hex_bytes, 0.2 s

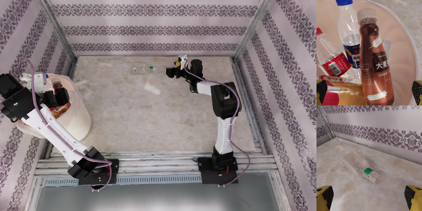R 92 799 725, -72 19 66, 69 21 69, 78. L -415 600 372, -17 75 64, 96 -1 27, 92. Camera 950, 2 87 49, 100 -2 0

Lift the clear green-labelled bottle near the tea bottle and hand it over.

7E384F96C89D7787002D0800800800800800800000
